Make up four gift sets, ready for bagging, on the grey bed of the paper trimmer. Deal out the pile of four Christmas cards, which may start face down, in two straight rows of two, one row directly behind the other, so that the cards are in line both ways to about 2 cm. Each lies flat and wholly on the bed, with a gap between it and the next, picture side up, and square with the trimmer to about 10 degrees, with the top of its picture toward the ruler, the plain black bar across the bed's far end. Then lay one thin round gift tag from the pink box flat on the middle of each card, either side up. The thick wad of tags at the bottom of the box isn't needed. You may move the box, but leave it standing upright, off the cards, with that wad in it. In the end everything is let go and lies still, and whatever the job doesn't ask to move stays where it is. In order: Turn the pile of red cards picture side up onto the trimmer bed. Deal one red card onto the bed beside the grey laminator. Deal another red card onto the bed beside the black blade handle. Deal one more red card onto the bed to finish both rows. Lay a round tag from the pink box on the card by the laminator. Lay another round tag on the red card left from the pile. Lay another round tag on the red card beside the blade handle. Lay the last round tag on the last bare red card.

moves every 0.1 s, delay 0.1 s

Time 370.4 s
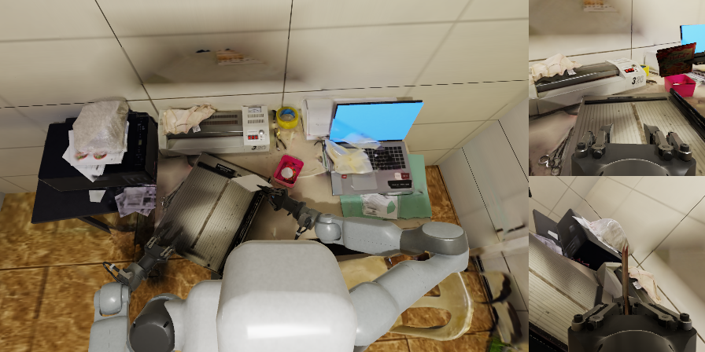C566 R498758357419514558537437568007e628695284 L425766318549530582586501449046e410717174

R477500480472505517494
R477501480471505517494
R476501479470505518494
R476500480470506518494
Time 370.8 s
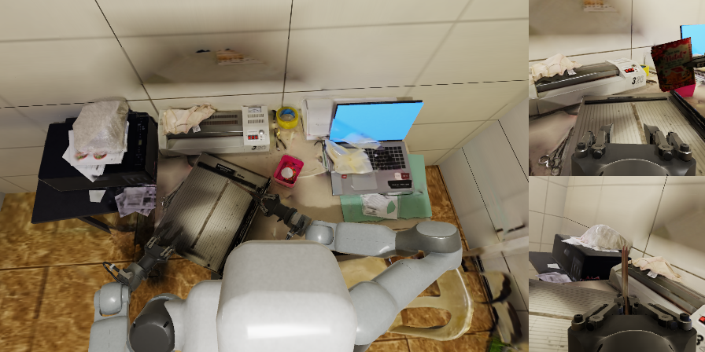C566 R490758351421518558555481581007e626699286 L425766318549530582586501449046e411717174

R476500480470505518494 L503499498503500505500
R476499480470505518494 L506497497506501510500
R477500481470506517494 L512495494511503517500
R476499480470506518494 L515493492516504524500
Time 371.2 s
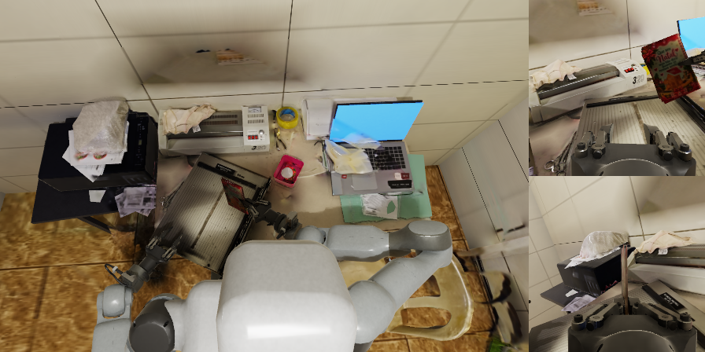C566 R481759345421522557561532572007e623704288 L426765317546530584584514448046e414716172

R477499481471506518494 L518493490517504525500
R477500481471505517494e490516504 L518492490517504525500
R477500481470505518494e489517502 L518492491517504526500e530490488
R477499482470506518494 L517491491518503526500e530490490
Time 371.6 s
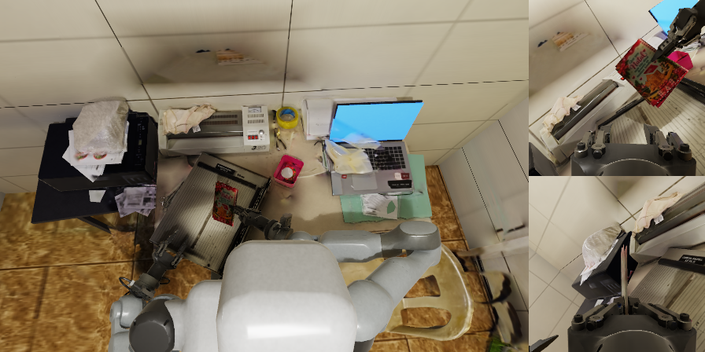C566 R472759338420525554552574543007e619710289 L432763313541524588567558453046e429715166

R478501482470506517494 L519492490517504525500
R478500481471506517494 L517493490517503525500
R481500484475506515494 L513492493516503522500e534500499
R483501486478505513494 L509494495513502518500e507490496
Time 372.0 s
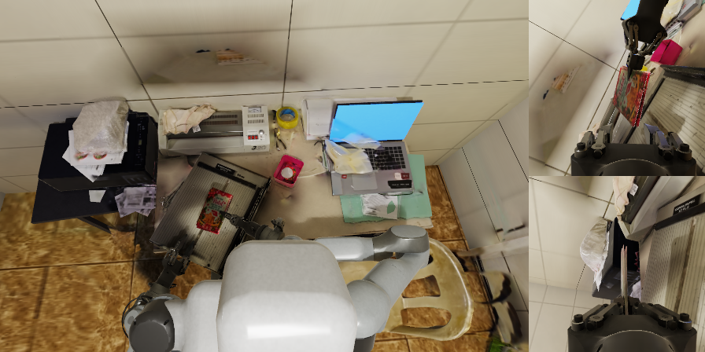C566 R464759332418526551532595502007e615718288 L439759309539514591536588470046e446714164

R488501490484503509494 L509499494508502514500
R492501493489502506494 L506499496506501509500
R497501497495501503494e498510492 L503499498503500504500e490493496
R499502498e500507493 Le487493496
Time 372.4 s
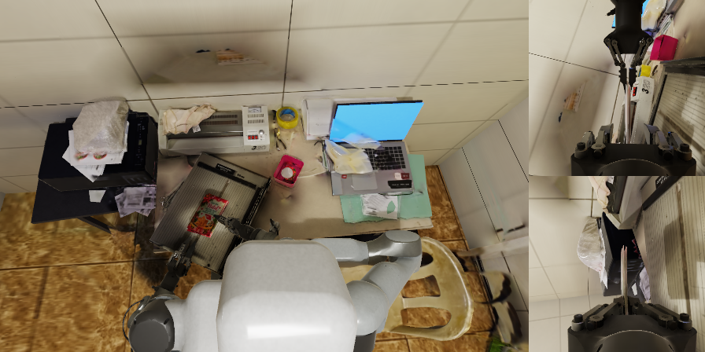C566 R459759329416526549519596482007e613724286 L442757307539510592519597482046e449712163

R501503500
R501503500
R501503500
R501503500
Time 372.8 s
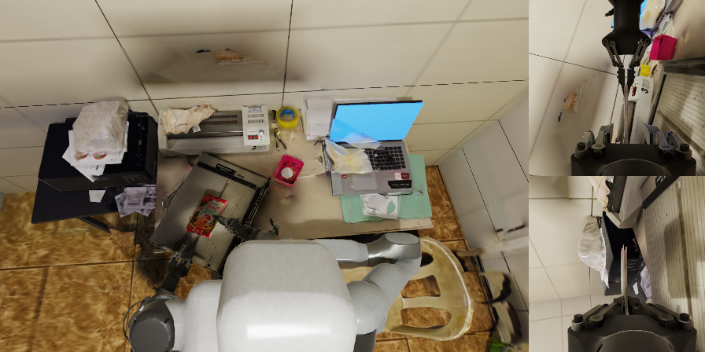C566 R459759328416525549518596481007e612726284 L443758306539510592519596482046e446710162

hold
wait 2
L503501510
L506502519500501500500
L509501522e466511506
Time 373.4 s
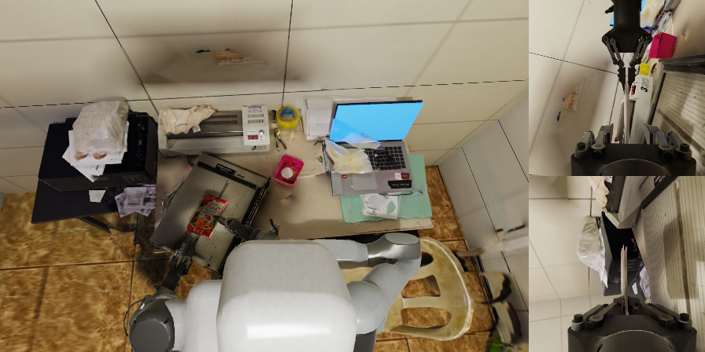C566 R459759328416526549519596481007e612726284 L443758309538510592519596481046e445712163

L507501518501501500500e459505505
L509502512
L505502507
L503502506500501499500e471497504
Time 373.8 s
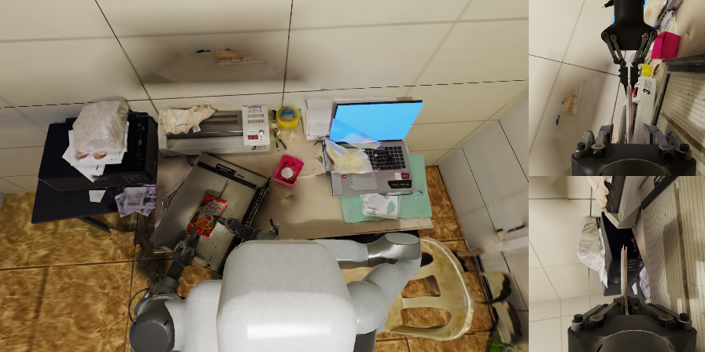C566 R459759328416526549519596481007e613726284 L446758316539509591518597482046e434715166

L503502507e461495505
L505503505
L504502504
L503502505e477498506
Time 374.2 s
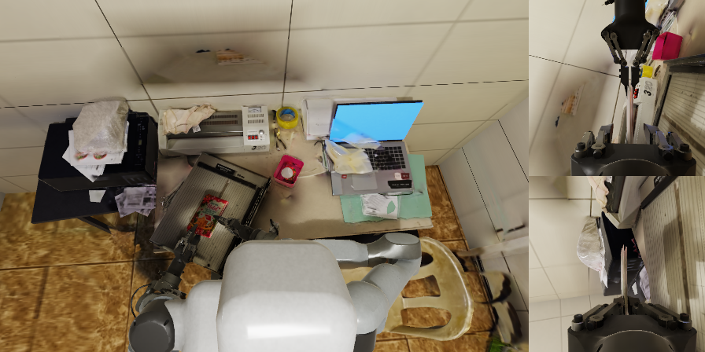C566 R459759328416526549519596481007e613726284 L447759318540509591519597482046e425715168

L503502505e473497507
L504503503
L502502503
L501502502500501500460
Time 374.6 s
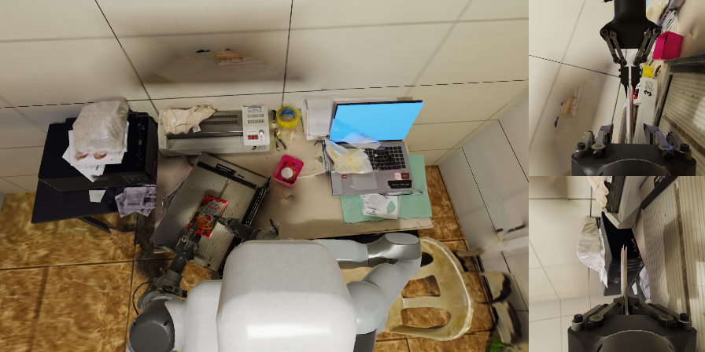C566 R459759328416526549519596481007e613726284 L448759320540509591519597482046e419715169

L501502500500501500460
L500501500500500500467
L500500500500500500486
L500500500501500500494
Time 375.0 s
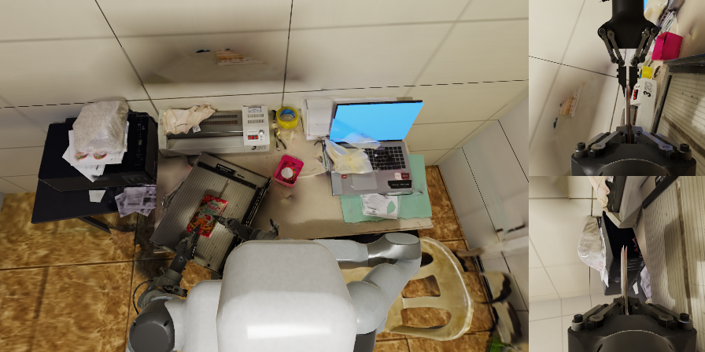C566 R459759328416525548518597481007e613726284 L448759321541509591519597482007e418715170

L500500500501500500494
L500500500500500500494
hold
hold
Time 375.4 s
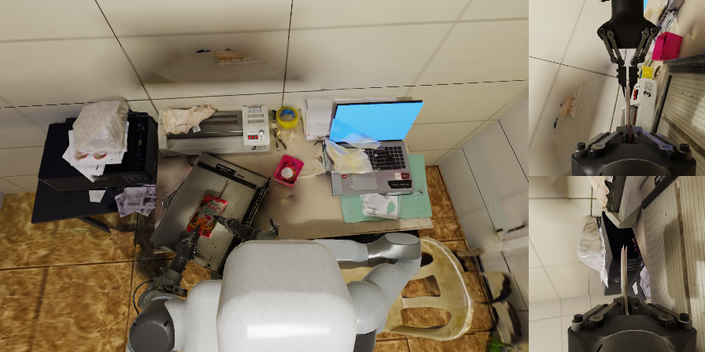C566 R459759328416525548519596481007e613726284 L448760321541509591518597482007e418715170

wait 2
R500500500499501500534
R500500500499501500534 L500498500
R510497502500499501526
R521494505501499501508
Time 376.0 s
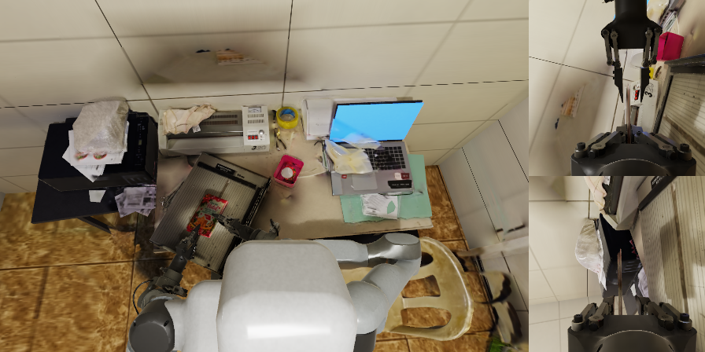C566 R460760328417526548519596480035e613725284 L448759321541508591518597483007e418715170

R529495514506500495500 L500502499
R527494517512498492500 Le493497501
R517494520521494486500 L492505498497501503494e486492501
R510498523528492480500 L486508497494502507494
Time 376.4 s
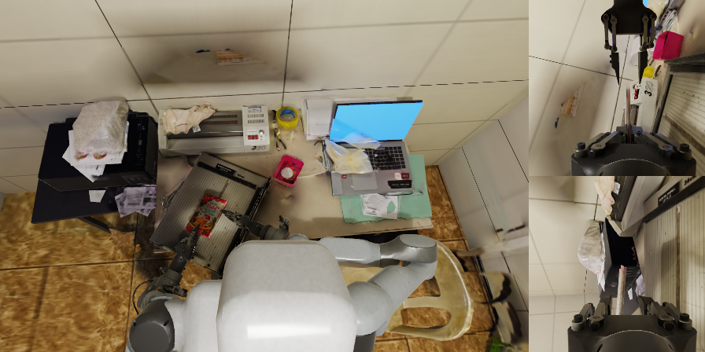C566 R469759332417528549528596493039e620718282 L447760320541510591518597482007e416714170

R504495524530491479500 L474512496489503513494
R503496523530491479500 L466515494486504517494
R502495522530491480500 L462515494485504519494
R502496522530491480500 L462516494485504519494
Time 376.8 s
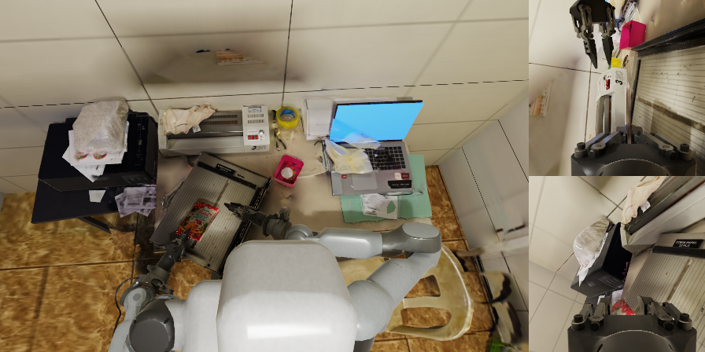C566 R472758342421533551555575536039e620710289 L436767318541533585498593465007e407707171

R502496521530491479500 L471515496488504515494
R503496521530490479500 L478516497491503511494
R504495520530490480500 L487523496496501506494
R507497520530491479500 L491530494
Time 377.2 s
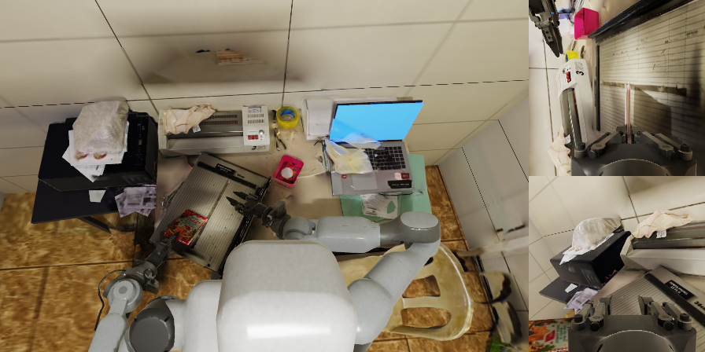C566 R474758350425535556565531569039e617703296 L425774317536553576478585452007e399703175

R508498518529490479500e495477515 L495534491
R509497518529490479500e496476513 L495533490
R513497520526488477500 L494535487497500500494
R515498518522485475500 L494535486496500500492e496503504
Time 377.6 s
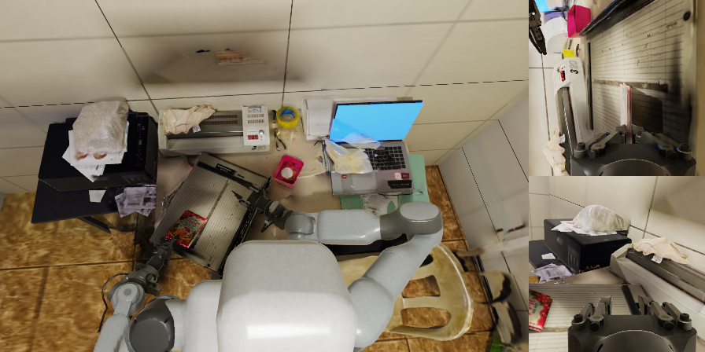C566 R478758357428536559555479581039e616695300 L424783316536551578478586454010e399705176

R520494522522485475500 L495525489496500501517
R522494522522486475500 L496518491496500502515
R521496519520488478500 L498510494497500501510
R518496515517489481500
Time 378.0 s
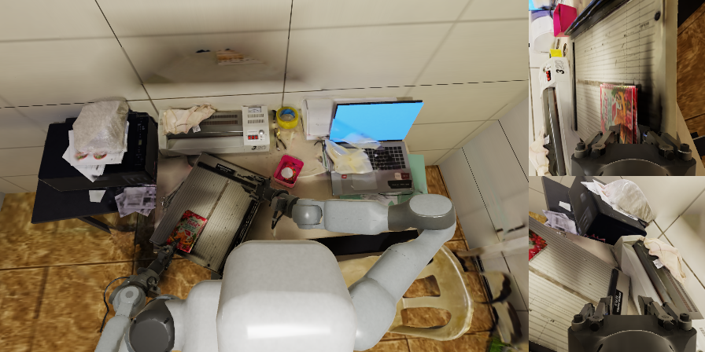C566 R485759363430545556526443578039e618683301 L422790312536554576477584451025e398706176

R514498510511492486500
R510496507508494491500
R505497503504497496500
R501499501
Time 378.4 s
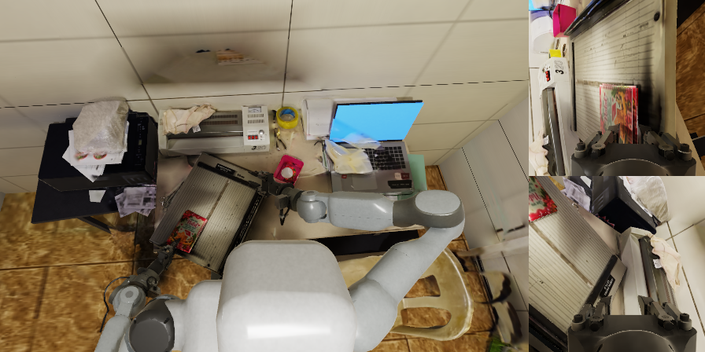C566 R491758367433550556502426568039e618675301 L422791312536554576477584451026e398706176

hold
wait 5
R504500502504497495500 L496499492
R508500504508494491500 L493498484
R516500510513491484500 L488497477
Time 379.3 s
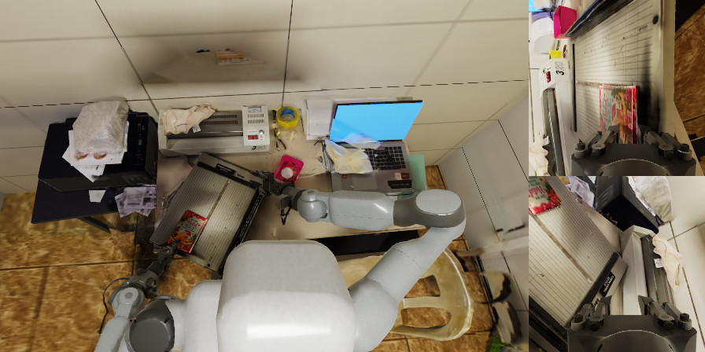C566 R492759367434551555498425566039e618674301 L422790311536554576477584451026e398705176

R523503515518488479500 L487495474
R524502516519484479500 L490489483493499504500
R524504515518482480500 L494483493487499507500
R522502514515478484495 L503473507484501508500
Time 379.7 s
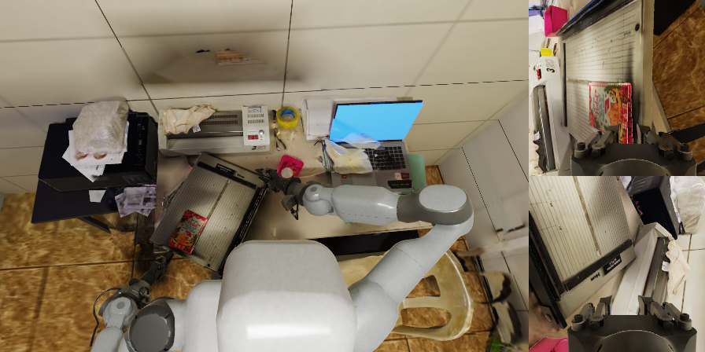C566 R499760370438555555466417545039e617666301 L417790302534559573476581446026e401696171

R519503511512474487495 L505476510481501509500
R521503516512474488493 L512481522481503510515
R520504516512474488495 L515490530481502510515
R519505515512474488493 L517495537482502509523
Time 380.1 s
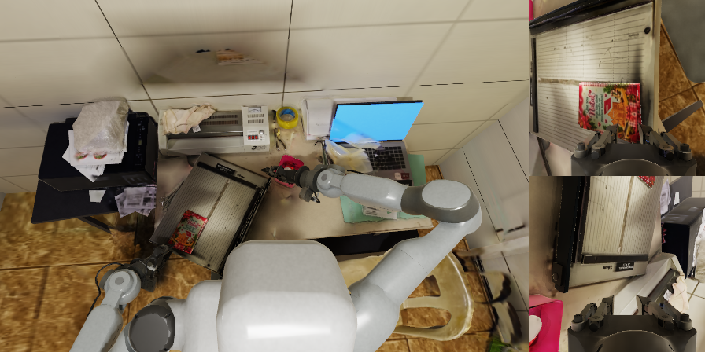C566 R507762373430560538437423505033e615657301 L419783306522584549466554423035e384693188

R519505514512474488495 L518501537481502508516
R519506513512473488493 L513504538480502510523e444416678
R518506513512473488500 L508505537479502511516e489376694
R517507513511474487494 L506507537478501513522e528395677
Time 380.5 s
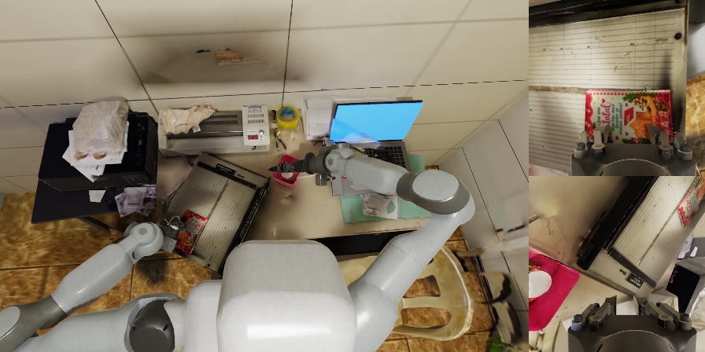C566 R515764377428567519431437465025e609654306 L428783318515596523461527412061e362682241

R517508512511474487500 L505507542478501515515e553432651
R517509511511473488493 L510507541483501511516e553470606
R517509511511473488495 L508507533489500507509
R517510511511472488493 L502512520492500505509
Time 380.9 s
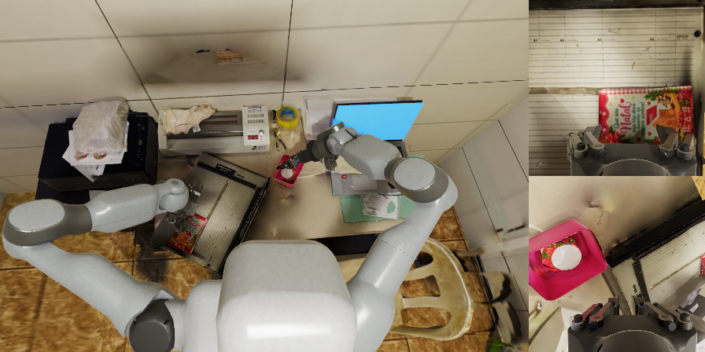C566 R522767380437577503443457430018e598651313 L432786330498600495458495409082e377657292

R515509510511472488495 L503514518494500503505
R516510510511473487494 L501509508497499501500
R516509510511473488500 L500502506
R516508510511472488500 L500500503
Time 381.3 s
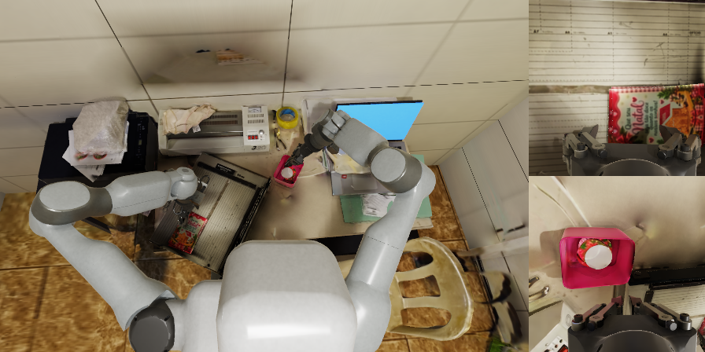C566 R529770383450586494467475409012e588650318 L433791334494599487458486410088e385658302

R516509509511472487500 L500499503
R513508508510474488500 L500499503
R511506507509476490500 L500499503
R509506506507482492500 L500500502
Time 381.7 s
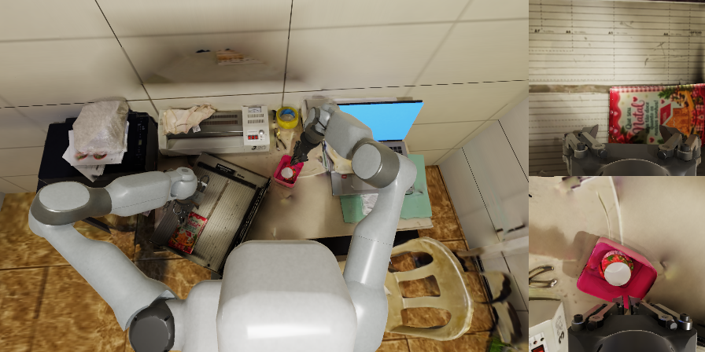C566 R536774387471595492509494401010e576649322 L433791335495599488459487410088e385658302

R507508505506487494500
R505513503504492496490
R505516502502495498490
R503512500e505511503
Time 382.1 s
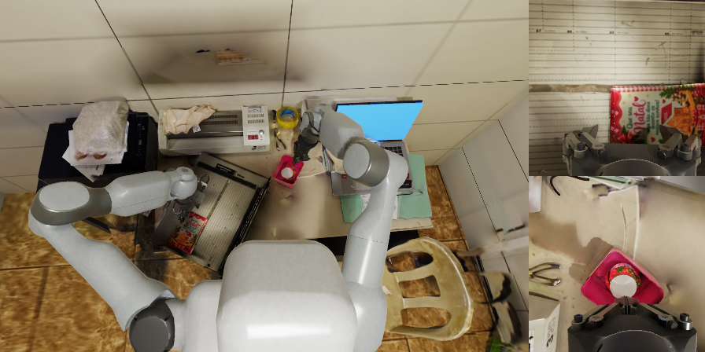C566 R539777389479598495524500403003e572648323 L433791335495599488459487410088e385658302

R502506500e506507501
hold
hold
hold
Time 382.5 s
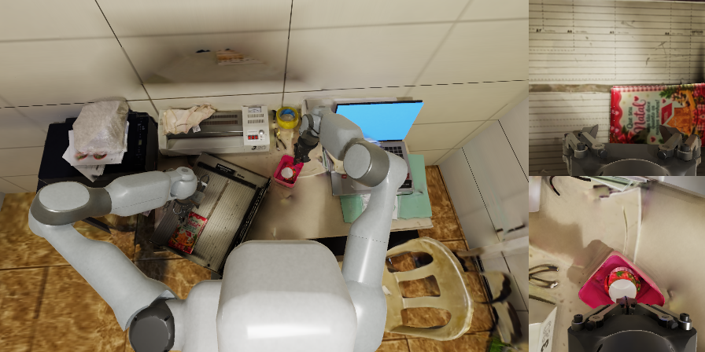C566 R539780389480598494527500404000e573651323 L433791335495599488459487410088e385659302

hold
L500501499
L500503497
L499505496
L499506495
L499506496
L499506496
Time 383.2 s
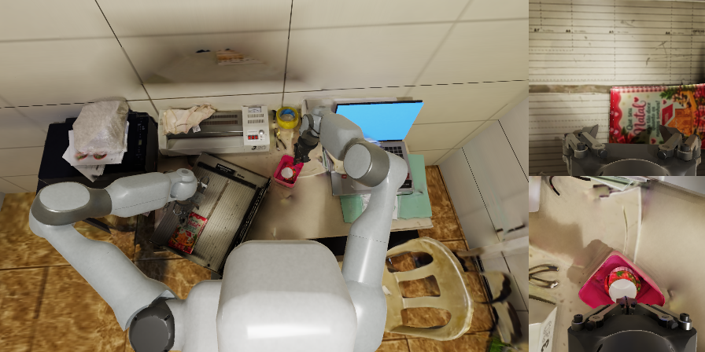C566 R539780389480598494527500404000e573651323 L433792335495599489459488410088e385659302

L499506498
L499506498
L499506499
L499506499
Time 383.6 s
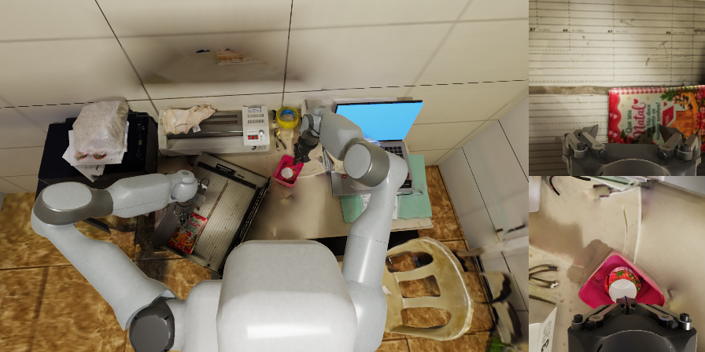C566 R539780389480598494527500404000e573651323 L433794334495599488459487410088e385660303

L499506499
L499506499
L499506499
L500500500
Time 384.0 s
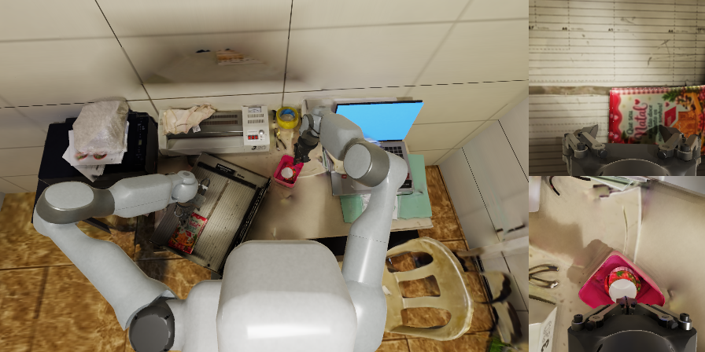C566 R539780389480598494527500404000e573651323 L433796334495599489459488410089e386661303

L500500500
hold
hold
L500501498
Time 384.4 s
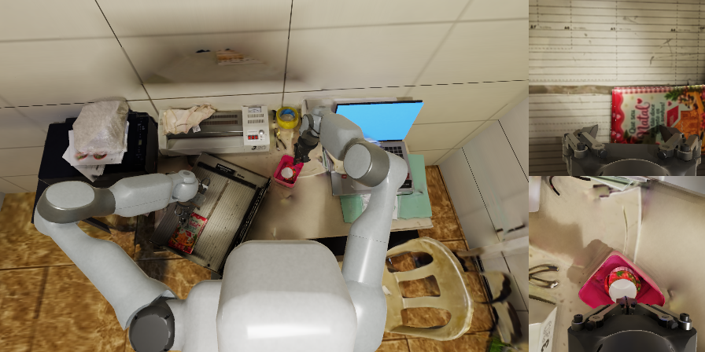C566 R539780389480598494527500404000e573651323 L433796335495599489459488410089e386661304

L500502498
L500501498
L500501498
L500502498
L500501498
L500501498
L500501498
L500501498
L500501498
L500500498
L500498497
L498498492
L495499488
L496501492
L497500494
